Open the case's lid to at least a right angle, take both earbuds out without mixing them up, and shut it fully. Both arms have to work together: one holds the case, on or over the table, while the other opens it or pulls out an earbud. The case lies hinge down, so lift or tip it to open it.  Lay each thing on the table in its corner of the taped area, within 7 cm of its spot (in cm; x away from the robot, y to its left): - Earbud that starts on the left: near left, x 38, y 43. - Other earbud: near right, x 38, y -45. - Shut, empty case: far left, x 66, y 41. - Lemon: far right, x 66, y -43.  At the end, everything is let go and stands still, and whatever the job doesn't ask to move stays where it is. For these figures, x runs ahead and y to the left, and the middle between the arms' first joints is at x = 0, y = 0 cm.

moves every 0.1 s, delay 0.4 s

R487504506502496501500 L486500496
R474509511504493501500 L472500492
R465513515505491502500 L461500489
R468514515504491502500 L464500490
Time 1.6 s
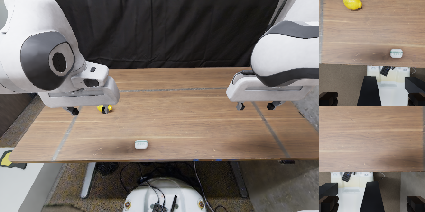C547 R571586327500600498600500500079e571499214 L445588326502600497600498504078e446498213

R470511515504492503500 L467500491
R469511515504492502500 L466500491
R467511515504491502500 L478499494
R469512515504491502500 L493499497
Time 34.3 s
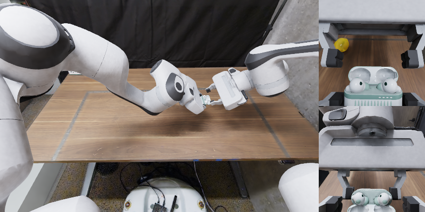C547 R554619376416555499499500600070e629528281 L550627375574567500501499400061e434537317

R505505499500500495500 L505503500501499503500
R506506498500500495500 L504503499500500503500
R506505499500500495500 L506503499500500503500
R504503499500500496500 L504502501500500503500
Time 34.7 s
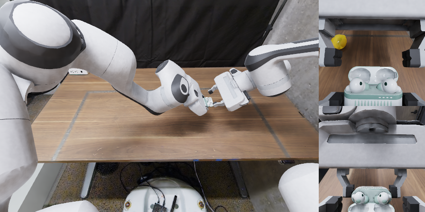C547 R557621375421561499499500600070e627525280 L553629374570571500501499400061e440535317

R502502500 L502501502
hold
L498500501
hold
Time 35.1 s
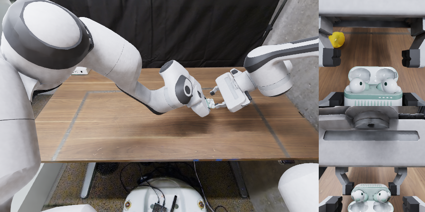C547 R560623374425566499499500600070e625523280 L555630374568574500501499400061e444534317

hold
hold
hold
hold
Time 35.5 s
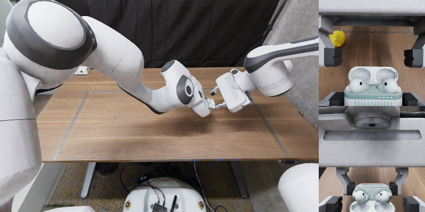C547 R560623374426567499499500600070e624522280 L555631374567574500501499400061e445534316

hold
R499501498500500500495
R498501495500500500495
R498502493500500500495
R498501493501500500495
R499500494501500500495
R498500494500500500495
R498501494500500500495
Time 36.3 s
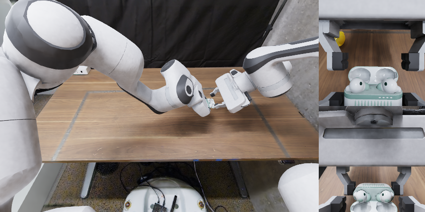C547 R560624373426567499499501600062e624522280 L555631374567574500501499400061e445534316

R499500494500500500495
R498501495500500500495
R497501497500500500495
R495503499501500500495
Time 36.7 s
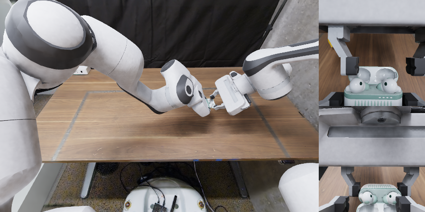C547 R559625371426567499499500600051e625522279 L555631374567574500501499400061e445534316

R494504500500500500495
R494505500500501500495
R496504500500500500495 L503499500
R498502499500500500496
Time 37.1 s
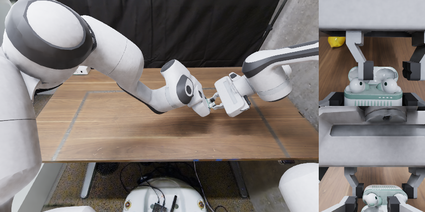C547 R558625370426567499498500600035e625522279 L555631374567574501501499400061e445534316

R500501500500500500495 L502499499
hold
hold
hold
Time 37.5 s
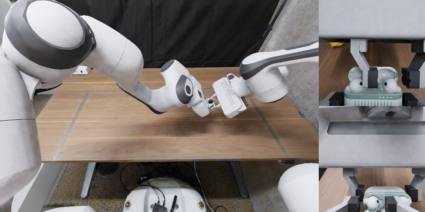C547 R556627370426567499499500600027e625522280 L555631374567574501502499400061e445534316

hold
R499500500500500500495
R499500500500500501495
R500500500500500501495
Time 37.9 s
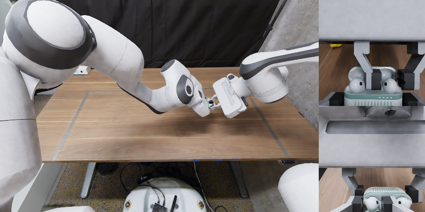C547 R556627369426567499499500600021e625522280 L555631374567574501501499400061e445534316

R499500499500500500493
R500500499500500500495
R500500499500500500494
R500500500500500500495
R500500500500500500495
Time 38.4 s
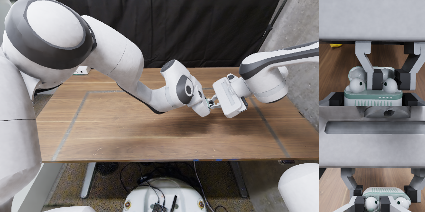C547 R556627370426567499499500600015e625523281 L555631374567574500501499400061e445534316

R502498501500500500506
R504496503
R509492503
R512489503
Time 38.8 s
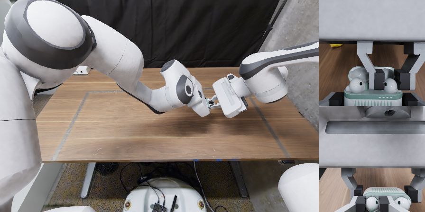C547 R556627370426567499499500600014e625523280 L555631374567574500501499400061e445534316

R520483503 L499503499
R527477503 L496506500
R530476502 L493508500
R527479498 L491509501
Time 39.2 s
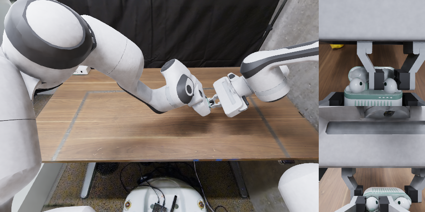C547 R557626370425567498498500600014e625522279 L556629374567574501502500400061e445534316

R521497489500500499500 L498500503
R525507487
R531513484500500497500 L498502501
R531515484 L498502501
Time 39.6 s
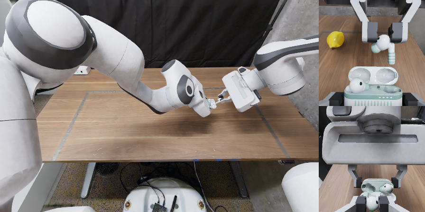C547 R567618371426567499499500600014e625519274 L556630374567574500501499400061e445534316

R529516485500499497500
R529516485
R530516484500500497500
R531516484500500497500
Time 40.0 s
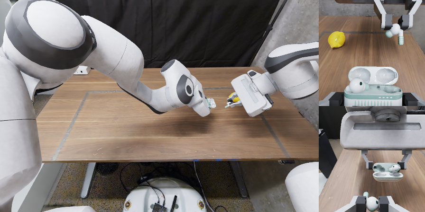C547 R577621365427568500499500600014e626518269 L555630374567574500501499400061e445534316

R530516484500500497500
R529516484500500497500
R530515484
R530515484500499497500
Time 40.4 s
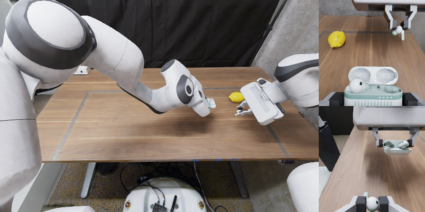C547 R588628360429571499499500600014e628518266 L555630374567574500501499400061e445534316

R530516485
R530516486500500497500
R528518486
R526518487500500498500
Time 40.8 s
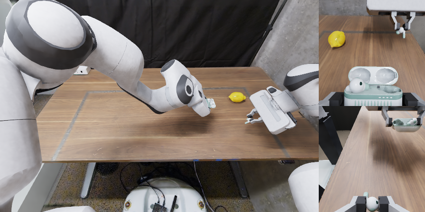C547 R600635353432573500499500600014e629519264 L555631374567574500501499400061e445534316

R515511493
R510512497
R507514498
R509518496
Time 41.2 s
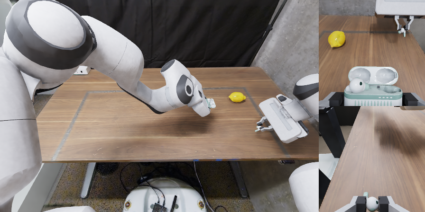C547 R611642347434576500499500600014e632522262 L555631374567574500501499400061e445534316

R507511497500500499500
R504507499
R501506501
R501509500
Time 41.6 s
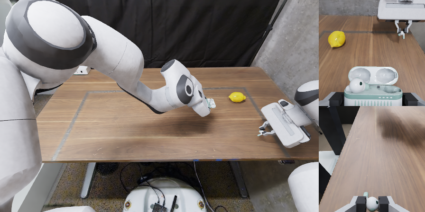C547 R615648345435576499499500600014e634525262 L555631374567574500501499400061e445534316

R503508500
R503507500
R502507500
R502507500
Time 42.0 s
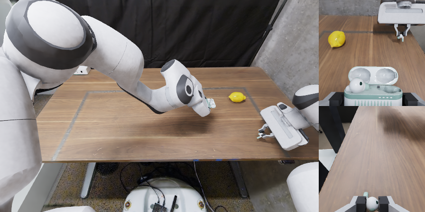C547 R615652345436577499498500600014e636527264 L555631374567574500501499400061e445534316

R502505500
R503501500
R502499500
R502499500
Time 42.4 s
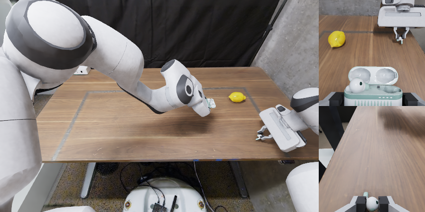C547 R616655345436576499499500600014e637529265 L555631374567574500501499400061e445534316

R502499500
R502499500
hold
hold
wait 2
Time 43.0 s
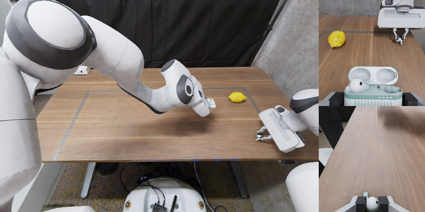C547 R616656345436577499499500600013e637530265 L555631374567574500501499400061e445534316

hold
hold
hold
R500500499500500500514
R500500499500500500511
R500500500500500500508
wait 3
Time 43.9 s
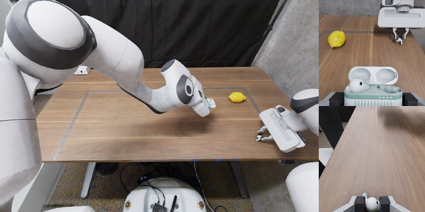C547 R616656345436577499499500600021e637530265 L555631374567574500501499400061e445534316

hold
hold
R500487500
R499473500
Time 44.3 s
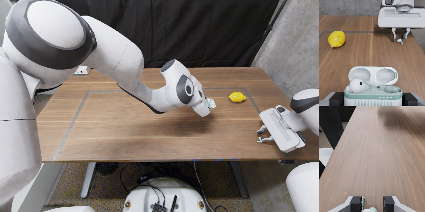C547 R616656345436577499499500600024e637529264 L555631374567574500501499400061e445534316

R493465504
R487470507500500501500
R478480513500500503500
R476484515500501503500
R475486516500501502500
R474487517500500502500
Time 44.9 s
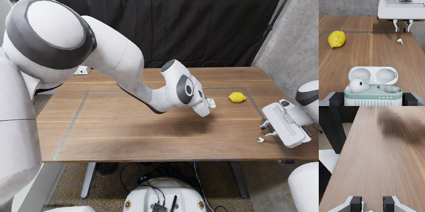C547 R615646346436577499498500600024e633524262 L555631374567574500501499400061e445534316

R474487518
R475487518501501502500
R475487518501501503500
R474488517
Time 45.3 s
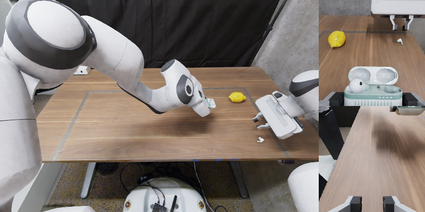C547 R605639352433575499498501600024e631522264 L555631374567574500501499400061e445534316

R474488518500500503500
R474487519
R474487518500500503500
R475488518
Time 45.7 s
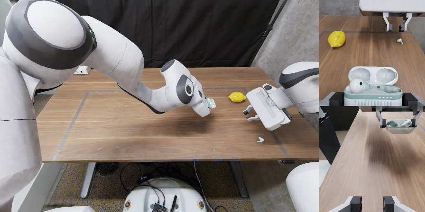C547 R595634359431573499499500600024e629521268 L555631374567574500501499400061e445534316

R474488519500501503500
R474488519
R474487518500501503500
R476488518
